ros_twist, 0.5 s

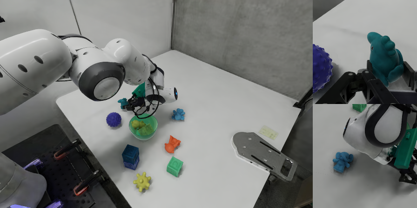R 560 218 43, -42 77 -47, 90 42 -12, 50. Camera 191 -414 706, 52 52 -68, 71 -70 1

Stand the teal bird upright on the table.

twist: {linear: {x: 0.000, y: 0.000, z: -0.001}, angular: {x: 0.00, y: 0.00, z: 0.01}}
gripper: {position: 0.009}
